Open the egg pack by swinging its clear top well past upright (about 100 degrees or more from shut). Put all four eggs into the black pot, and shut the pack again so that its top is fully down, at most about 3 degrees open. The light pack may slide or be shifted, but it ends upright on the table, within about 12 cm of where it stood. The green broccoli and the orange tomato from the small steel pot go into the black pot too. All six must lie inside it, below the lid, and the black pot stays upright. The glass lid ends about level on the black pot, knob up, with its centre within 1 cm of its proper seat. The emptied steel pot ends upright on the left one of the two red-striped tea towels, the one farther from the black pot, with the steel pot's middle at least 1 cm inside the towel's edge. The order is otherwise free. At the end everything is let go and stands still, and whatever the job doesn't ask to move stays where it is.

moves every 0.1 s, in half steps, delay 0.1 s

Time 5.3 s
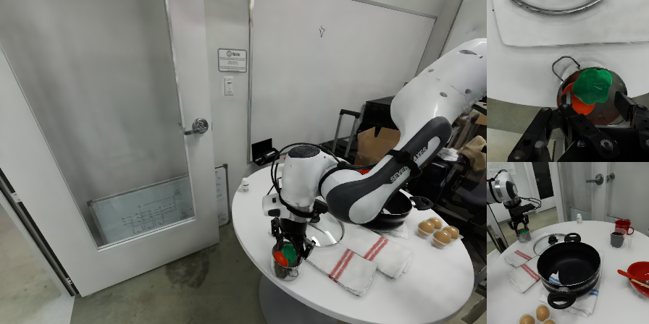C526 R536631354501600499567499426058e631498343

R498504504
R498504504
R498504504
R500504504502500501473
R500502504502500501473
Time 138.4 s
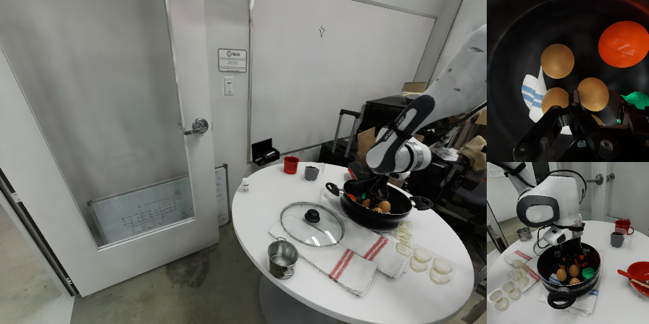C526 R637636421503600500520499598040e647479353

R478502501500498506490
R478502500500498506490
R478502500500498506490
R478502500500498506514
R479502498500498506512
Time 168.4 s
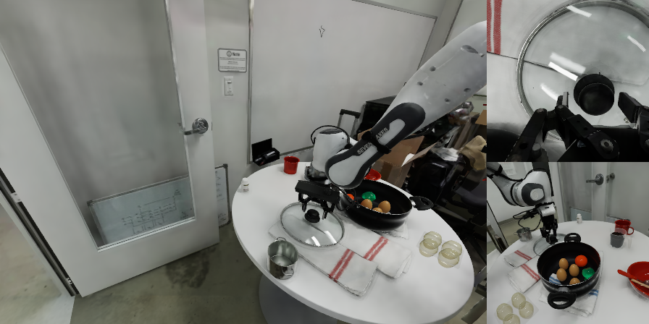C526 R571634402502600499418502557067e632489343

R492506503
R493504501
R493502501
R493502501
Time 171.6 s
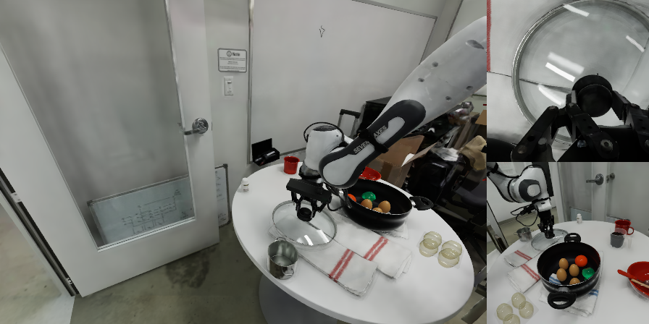C526 R560627400498600501418498557046e630486339

R513356501496500494490
R530360500496500494490
R546368500496500494490
R575392503498500495490
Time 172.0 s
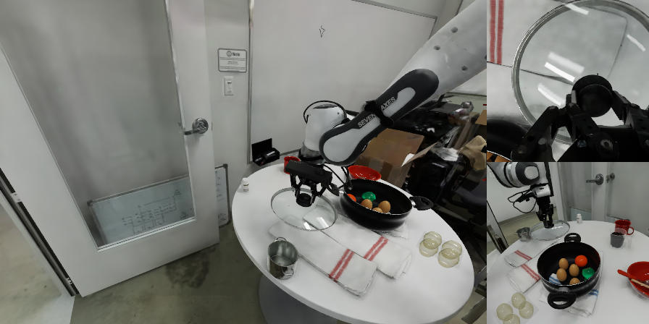C526 R560610401498600501418498557046e632475338

R596412508498498495490
R606430510496498494490
R612442512
R609448515
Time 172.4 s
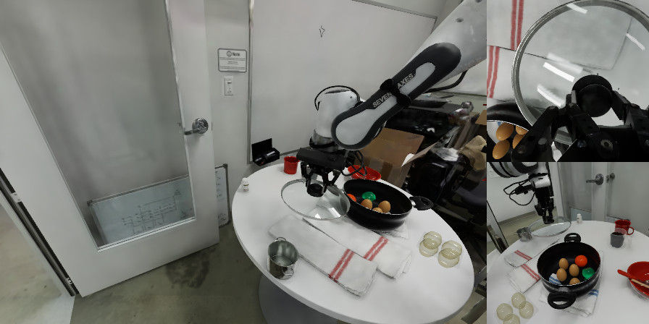C526 R572603403501600500419501559046e637466338

R604450516
R602450515
R602450515501494503490
R598450515501494503490
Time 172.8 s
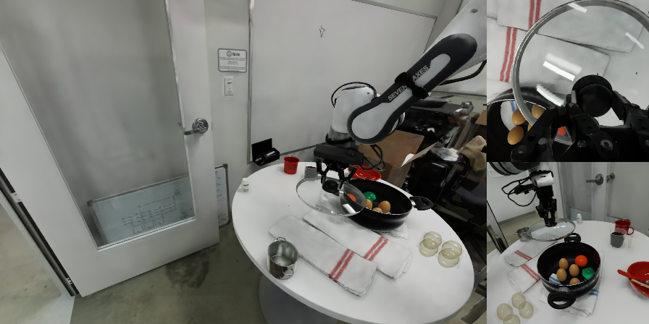C526 R587601406501600499419502559046e643459339

R600448516
R600448516
R597448517
R597448517
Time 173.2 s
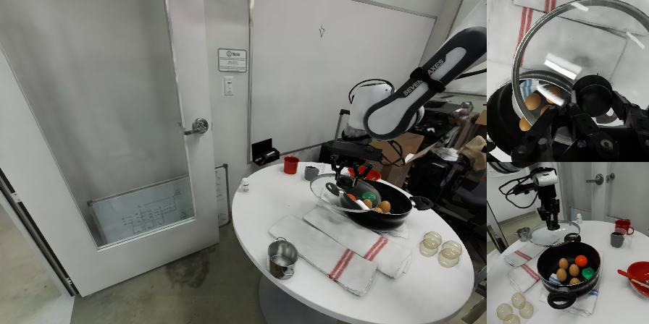C526 R603599409501600499419502558046e650454340

R597450517
R594450518
R596450519
R596450519
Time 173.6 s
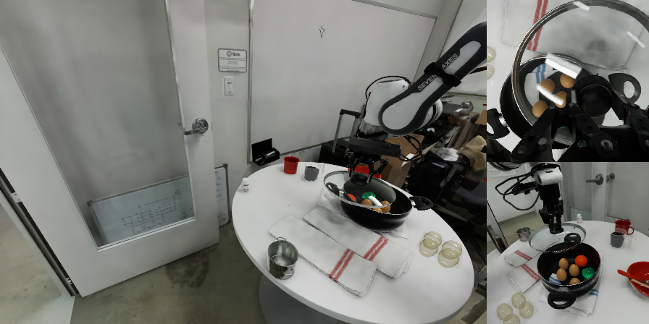C526 R615597411502600499418502558046e656450341

R594450518
R594452518
R592454519
R584456518
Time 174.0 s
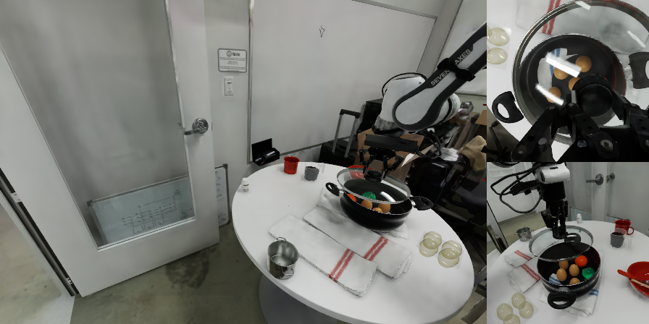C526 R629595414502600499418502558046e661447341

R564458514
R537478509
R517492505
R505504504
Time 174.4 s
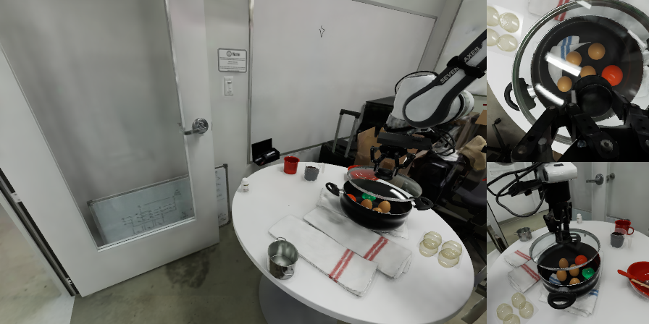C526 R637595415502600499418502558046e665446342

R500508506
R498510510
R497508512
R496504514
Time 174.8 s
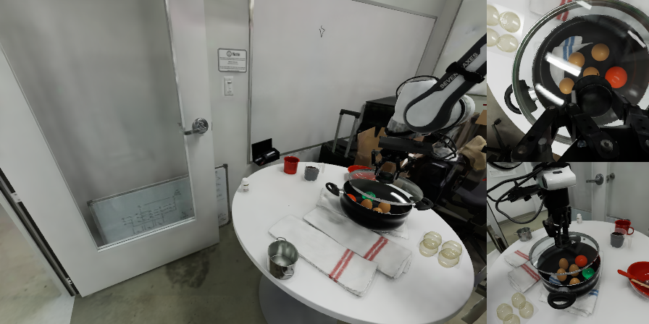C526 R638599414502600499418502557046e664447343

R496502516
R495502517
R494498519
R494494519
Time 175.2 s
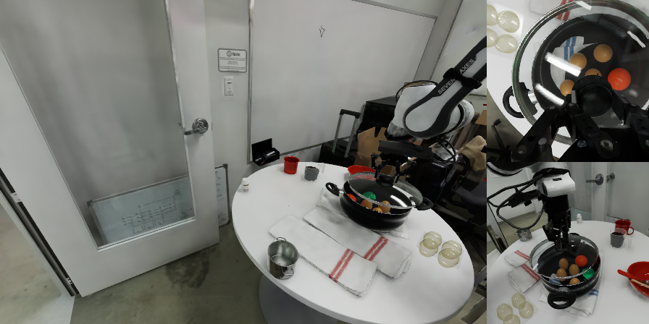C526 R639601413502600499418502557046e664448344

R493488521
R491484520
R491482522
R491482520
